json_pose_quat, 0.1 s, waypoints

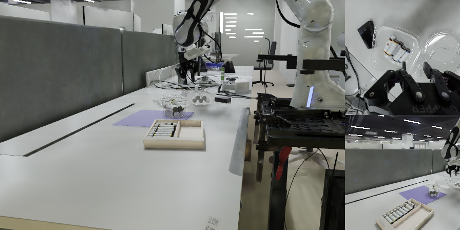R 529 -403 124, -10 -28 -96, 67 70 -27, 46. Camera 228 1377 306, 21 -96 -20, -98 -21 0
{"arm": {"position": [0.529, -0.403, 0.124], "rotation": [0.004, 0.360, 0.921, -0.150], "gripper": 0.046}}

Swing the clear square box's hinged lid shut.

{"arm": {"position": [0.532, -0.377, 0.128], "rotation": [0.007, 0.215, 0.949, -0.230]}}
